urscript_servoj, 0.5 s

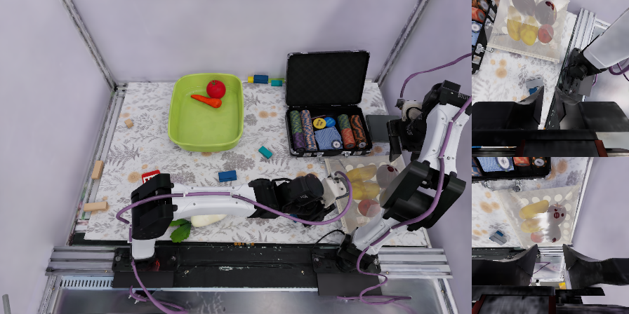R joints -30 96 94 -78 -4 -31, 267 -465 197, 20 -3 -98, 2 -100 3, 59. L joints -79 109 85 -14 0 -9, 103 -211 157, 17 -77 -61, -95 -30 12, 27. Camera -182 6 950, 51 2 -86, 1 -100 -2
servoj([-0.5268, 1.6789, 1.6475, -1.3551, -0.0689, -0.5375]) # right
rq_move(89) # right
servoj([-1.3788, 1.9093, 1.4844, -0.2404, 0.0018, -0.1631]) # left
rq_move(178) # left

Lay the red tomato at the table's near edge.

servoj([-0.5170, 1.6979, 1.6775, -1.4002, -0.0896, -0.5016]) # right
rq_move(87) # right
servoj([-1.3738, 1.9560, 1.4677, -0.4593, -0.1791, -0.2790]) # left
rq_move(175) # left
